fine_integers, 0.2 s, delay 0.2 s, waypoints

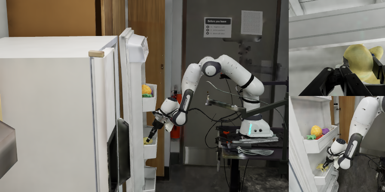R 696 28 75, 48 -3 -88, 9 100 1, 42. Camera 406 2932 1142, 11 -96 -25, -99 -11 0
69649,2779,7525,1225,26401,-146,4187

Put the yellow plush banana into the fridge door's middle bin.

69762,3379,6032,812,26813,-218,372
